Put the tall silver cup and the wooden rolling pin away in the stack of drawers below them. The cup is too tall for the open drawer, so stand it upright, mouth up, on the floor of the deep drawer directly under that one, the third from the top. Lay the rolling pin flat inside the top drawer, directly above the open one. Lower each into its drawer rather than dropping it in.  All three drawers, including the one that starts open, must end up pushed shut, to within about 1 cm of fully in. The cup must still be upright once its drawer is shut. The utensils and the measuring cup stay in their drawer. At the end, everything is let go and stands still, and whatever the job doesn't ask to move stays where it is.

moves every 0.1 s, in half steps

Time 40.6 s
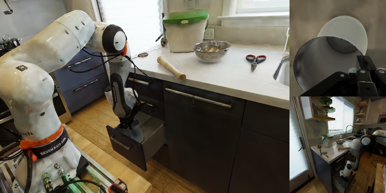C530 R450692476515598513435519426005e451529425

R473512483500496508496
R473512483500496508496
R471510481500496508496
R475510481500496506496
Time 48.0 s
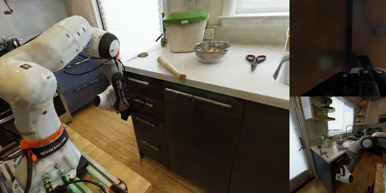C530 R456683513548568555455573449000e442534430

R527510535
R525508529
R514492512502498494500
R500478496502498494500
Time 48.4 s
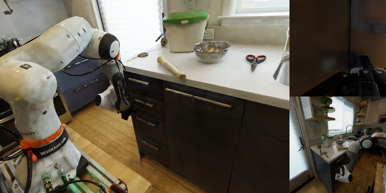C530 R456684513547569555454572448000e442534431

R477452467502500492500e478438505
R454426441502500492500e470402503
R441394418502502490514
R441370406504504488500
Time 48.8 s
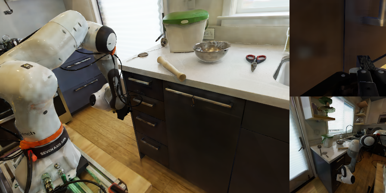C530 R451679509547568555455573448003e440528431

R459346409505508484506
R480376429504508486500
R494368434505510484495
R508360442507512480508
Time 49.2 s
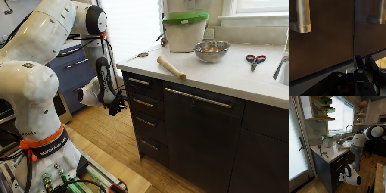C530 R446660499554565554457576451010e434508428

R516344444509516476508
R520330451509518472513
R520320453509516470508
R515364462507510476513
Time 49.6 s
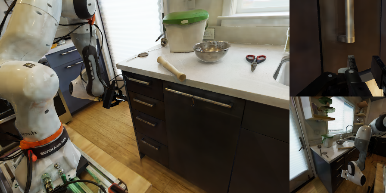C530 R448640494565557551460582459026e429493422

R521364467505508476508
R531362467505510476505
R549358482503510478505
R558356494503508480505
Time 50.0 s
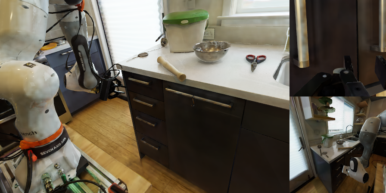C530 R451625492571551549464586463034e425483415

R556382502501504484505
R552412502498502490500
R536452495496500494500
R522478491
